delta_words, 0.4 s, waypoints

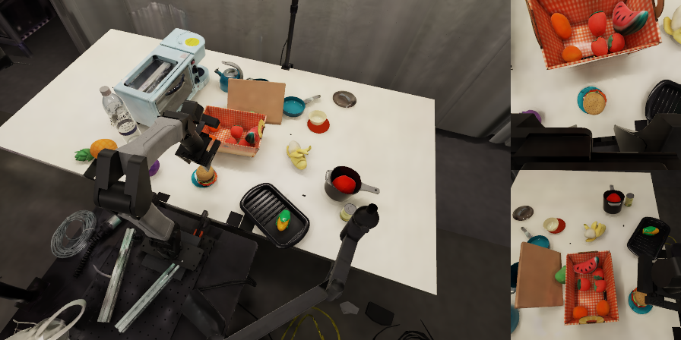R -200 785 520, 13 96 26, 90 -1 -43, 74. Camera 918, 0 84 54, 100 0 0

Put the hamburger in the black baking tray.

R right 7 down 87 away 25 tipaway 0 close 1
